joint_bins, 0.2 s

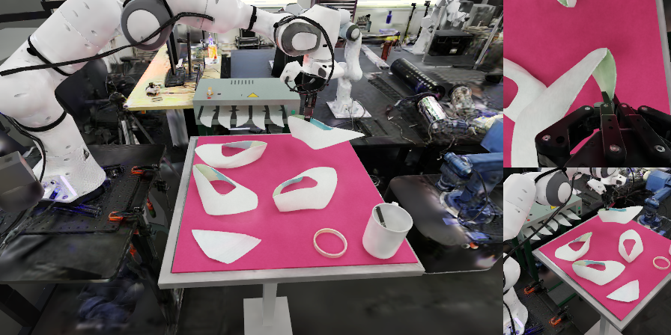R joints 18 57 -10 -54 7 107 26, 753 168 157, -5 -3 -100, 29 96 -4, 6. Camera 531 -680 632, 2 78 -63, 100 -4 0

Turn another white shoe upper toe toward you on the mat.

130 129 123 128 131 132 156 0
